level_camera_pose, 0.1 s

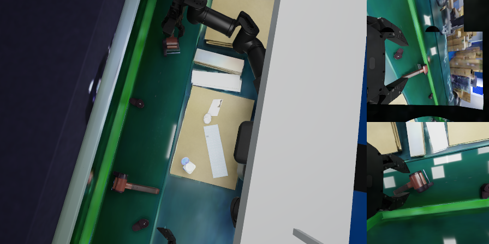R -60 1159 724, -9 99 5, -92 -10 38, 73. L -152 1066 -325, -66 59 46, 56 -1 83, 108. Camera 1308, 0 98 18, 100 0 0
R485790431491599505408490538073 L462767169434559546556499583108

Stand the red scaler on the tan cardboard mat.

R485791434493599509406490532072
